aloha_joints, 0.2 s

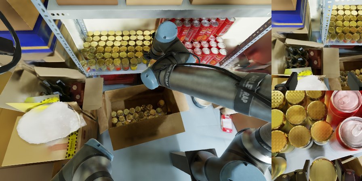R joints -55 -110 -110 -36 76 49, 608 -121 454, 35 -9 -93, -26 -97 -1, 49. L joints -45 -53 -110 -85 72 40, 374 367 794, 49 2 -87, 2 -100 -1, 87. Camera 148 58 1026, 41 -8 -91, -9 -100 4
[-0.794, -0.930, -1.912, -1.485, 1.253, 0.693, 1.00, -0.956, -1.922, -1.924, -0.628, 1.322, 0.847, 0.56]

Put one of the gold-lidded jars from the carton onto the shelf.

[-0.794, -0.930, -1.912, -1.485, 1.253, 0.693, 1.00, -0.955, -1.941, -1.903, -0.634, 1.319, 0.845, 0.34]
